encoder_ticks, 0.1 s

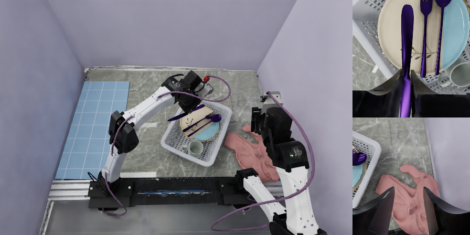R joints 10 40 67 -58 22 -4, 194 -336 317, 85 -23 -47, -13 -96 25, 46. L joints -48 122 123 -61 5 9, 324 -69 188, 27 -43 -86, -85 -53 0, 12. Camera -175 24 970, 50 -3 -86, -2 -100 2
2158,2497,2810,1390,2296,2003,46,1497,3432,3443,1355,2104,2146,12

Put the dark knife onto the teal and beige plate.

2158,2497,2810,1390,2296,2003,46,1477,3487,3474,1429,2072,2115,0
